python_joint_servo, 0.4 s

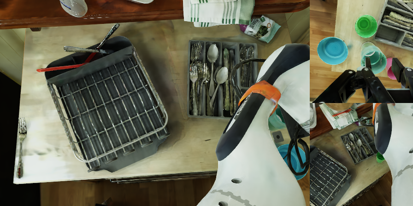R joints -24 -3 -13 -111 3 111 28, 454 -328 307, 7 1 -100, 92 40 7, 36. Camera 188 -22 1022, 30 5 -95, 17 -99 0
arm.servo_j([-0.415, -0.060, -0.231, -1.940, 0.047, 1.946, 0.497])
arm.gripper.move(0.036)

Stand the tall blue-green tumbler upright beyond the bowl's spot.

arm.servo_j([-0.463, 0.095, -0.274, -1.826, 0.095, 1.963, 0.381])
